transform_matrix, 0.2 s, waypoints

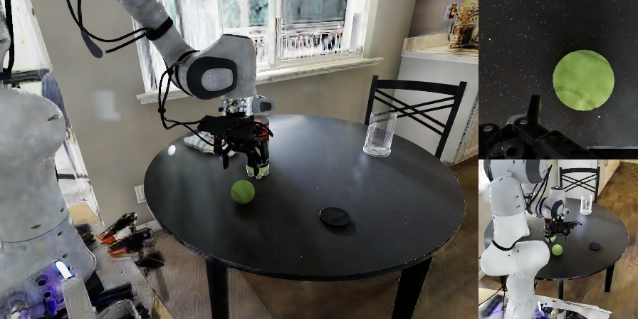R 461 -65 104, 0 0 -100, -37 93 0, 88. Camera 10 -572 490, 59 67 -46, 74 -67 -4
matrix: -0.929 -0.371 0.004 0.461 -0.371 0.929 0.004 -0.065 -0.005 0.003 -1.000 0.104; gripper: 0.088

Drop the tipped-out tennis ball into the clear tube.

matrix: -0.928 -0.373 0.005 0.463 -0.373 0.928 -0.001 -0.067 -0.004 -0.003 -1.000 0.100
